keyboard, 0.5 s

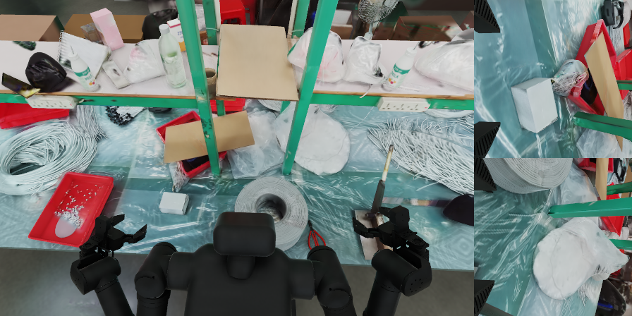R 464 1011 416, -26 62 74, 93 -4 36, 108. L -437 1141 442, 34 59 73, 91 -2 -41, 108. Camera 1257, -1 83 55, 100 1 0

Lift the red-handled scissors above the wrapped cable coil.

R> a48 f130 s1 k5 q9 l4
